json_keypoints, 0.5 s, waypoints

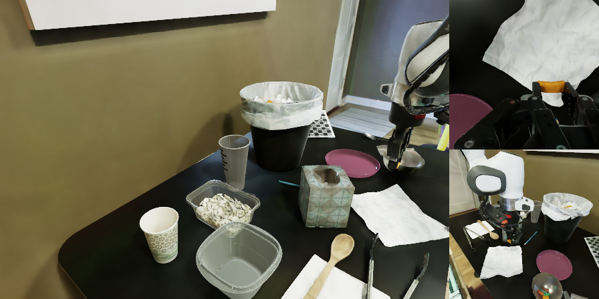R 342 -167 153, -2 0 -100, 0 100 0, 30. Camera 221 604 543, 63 -62 -46, -72 -69 -4
{"arm": {"points": [343.8, -166.9, 272.8, 341.9, -192.2, 152.9, 341.9, -142.2, 152.8]}}

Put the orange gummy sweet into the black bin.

{"arm": {"points": [455.2, -172.8, 451.6, 457.1, -182.4, 331.6, 452.5, -162.9, 331.6]}}
